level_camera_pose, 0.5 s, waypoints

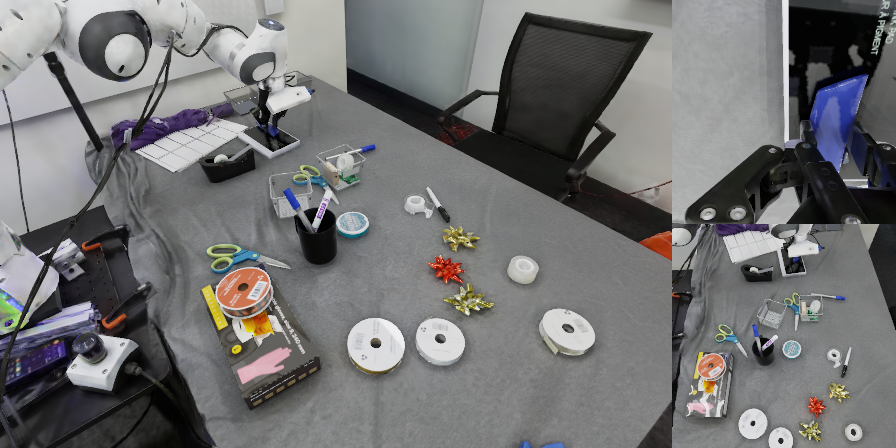R -245 582 1130, -19 95 24, -78 0 -62, 31. Camera 618, -3 67 74, 100 5 0
R439645532481595524422500438031

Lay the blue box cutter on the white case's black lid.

R439644533481595524422500438000
